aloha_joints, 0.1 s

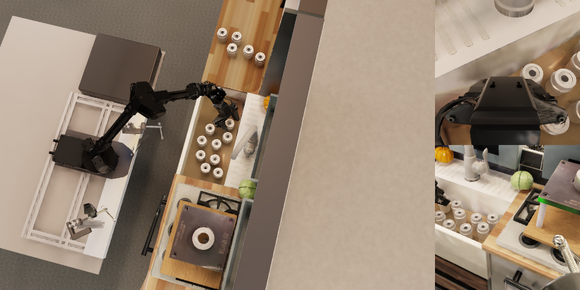R joints 47 48 -2 -52 51 113, 353 233 -42, 53 -37 -76, -52 -85 6, 43. Camera 399 -114 1241, -5 20 -98, 97 24 0
[0.812, 0.844, -0.038, -0.903, 0.892, 1.971, 0.86]

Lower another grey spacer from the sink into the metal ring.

[0.813, 0.841, -0.036, -0.901, 0.884, 1.970, 0.00]
